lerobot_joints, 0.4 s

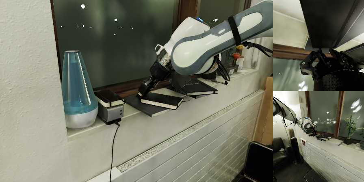R joints 18 40 -5 -83 15 159 -15, 833 208 29, 55 19 -81, -34 94 -1, 40. Camera 317 683 278, 72 -62 -31, -65 -76 0
{"j1.pos": 17.7, "j2.pos": 39.9, "j3.pos": -4.6, "j4.pos": -83.0, "j5.pos": 15.0, "j6.pos": 158.6, "j7.pos": -15.1, "grip.pos": 45}

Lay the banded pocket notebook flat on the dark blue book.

{"j1.pos": 17.0, "j2.pos": 40.0, "j3.pos": -3.7, "j4.pos": -83.1, "j5.pos": 16.0, "j6.pos": 158.7, "j7.pos": -16.8, "grip.pos": 45}
